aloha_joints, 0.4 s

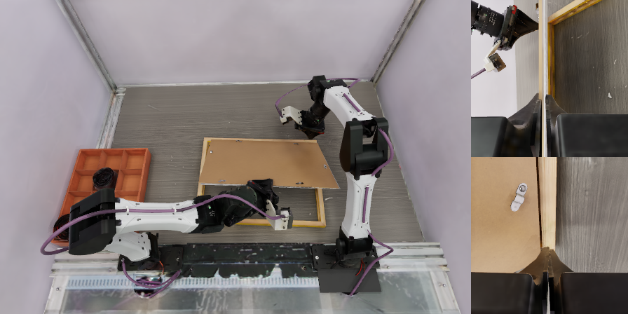R joints 7 126 106 -68 -14 -80, 425 -244 57, 0 25 -97, 100 -5 -1, 0. L joints -77 80 43 14 -19 58, 178 -71 182, 52 -78 -36, -53 4 -85, 6. Camera -172 15 954, 50 2 -87, -1 -100 -2
[-1.338, 1.393, 0.758, 0.245, -0.327, 1.011, 0.06, 0.117, 2.200, 1.848, -1.185, -0.244, -1.391, 0.00]

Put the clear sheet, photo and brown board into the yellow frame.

[-1.329, 1.407, 0.652, 0.359, -0.332, 1.020, 0.00, 0.117, 2.200, 1.848, -1.185, -0.244, -1.391, 0.00]
